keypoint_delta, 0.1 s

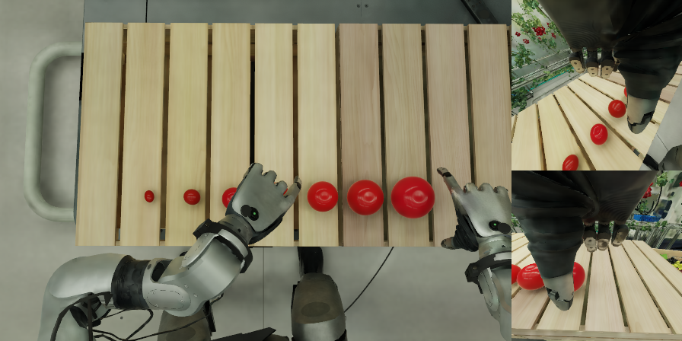R 291 733 28, -2 100 -1, 4 -1 -100, 89, tips -18 -54 135, -19 -168 127, 3 -89 86, 15 -87 85, 32 -94 83. L 17 713 35, 0 100 -1, 65 1 76, 89, tips -9 52 136, -12 163 127, 9 88 86, 22 90 84, 38 96 78. Camera 1105, 1 99 12, 100 -1 0

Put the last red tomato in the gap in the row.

done
